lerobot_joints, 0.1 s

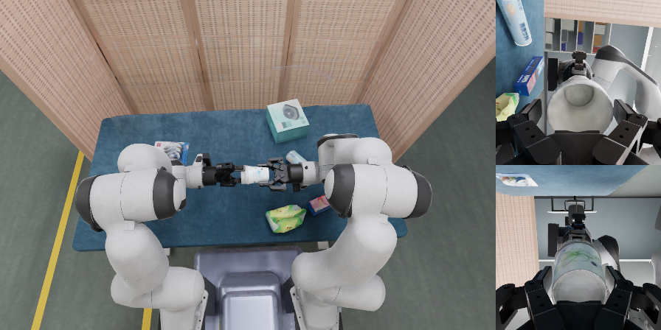R joints -20 14 10 -144 79 88 -24, 399 -60 213, -1 100 0, -100 -1 0, 64. L joints -4 14 5 -145 -90 88 20, 403 4 214, 1 -100 1, 7 1 100, 85. Camera -87 -11 1218, 47 0 -88, -3 -100 -2
{"right_j1.pos": -19.7, "right_j2.pos": 14.4, "right_j3.pos": 9.7, "right_j4.pos": -144.4, "right_j5.pos": 79.3, "right_j6.pos": 88.4, "right_j7.pos": -23.6, "right_grip.pos": 75, "left_j1.pos": -4.3, "left_j2.pos": 14.0, "left_j3.pos": 5.5, "left_j4.pos": -145.2, "left_j5.pos": -89.9, "left_j6.pos": 88.1, "left_j7.pos": 20.0, "left_grip.pos": 100}

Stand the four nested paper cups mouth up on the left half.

{"right_j1.pos": -19.7, "right_j2.pos": 14.4, "right_j3.pos": 9.7, "right_j4.pos": -144.4, "right_j5.pos": 79.3, "right_j6.pos": 88.4, "right_j7.pos": -23.6, "right_grip.pos": 75, "left_j1.pos": -4.2, "left_j2.pos": 13.9, "left_j3.pos": 5.5, "left_j4.pos": -145.5, "left_j5.pos": -89.8, "left_j6.pos": 88.0, "left_j7.pos": 20.1, "left_grip.pos": 100}
